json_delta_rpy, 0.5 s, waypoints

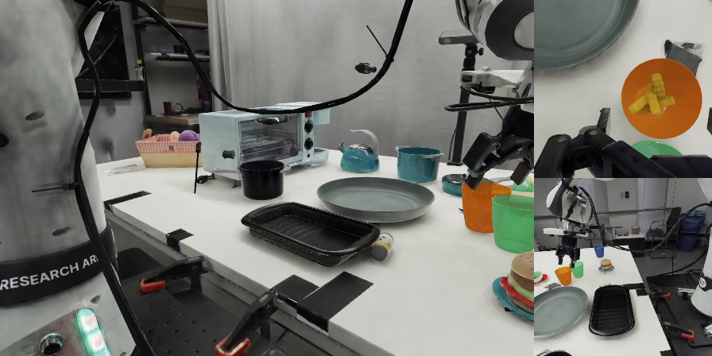R 623 -246 92, 22 36 -90, 84 -54 -1, 88. Camera -60 -392 279, 66 70 -26, 72 -69 -4

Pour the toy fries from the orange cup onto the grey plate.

{"arm": {"position": {"x": 15.1, "y": 15.3, "z": -39.6}, "rotation": {"roll": -0.5, "pitch": -0.2, "yaw": -0.5}}}
